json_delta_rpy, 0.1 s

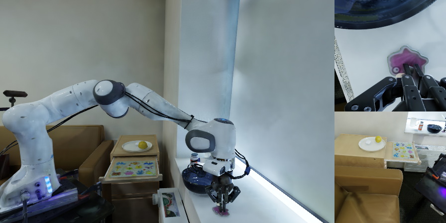R 389 -663 53, 2 -2 -100, 55 -83 3, 11. Camera -204 -851 506, 79 60 -13, 61 -79 0

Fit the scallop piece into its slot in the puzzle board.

{"arm": {"position": {"x": 0.1, "y": 0.0, "z": 5.1}, "rotation": {"roll": 0.1, "pitch": 0.1, "yaw": 0.2}, "grip": 0.00}}
